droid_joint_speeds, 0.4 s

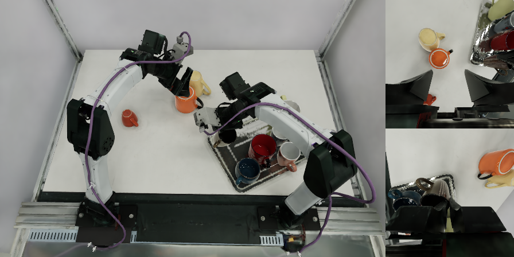R joints 34 91 77 -56 -18 -71, 277 -89 138, 9 44 -89, 94 26 22, 7. L joints -21 113 105 -43 29 15, 428 64 172, 30 -62 -72, -78 -60 20, 91. Camera -182 -6 940, 49 3 -87, 2 -100 -2

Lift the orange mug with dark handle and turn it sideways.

[0.01, 0.19, 0.15, -0.19, 0.13, 0.01, 1.00, -0.04, 0.18, 0.18, -0.09, -0.21, 0.16, 0.00]
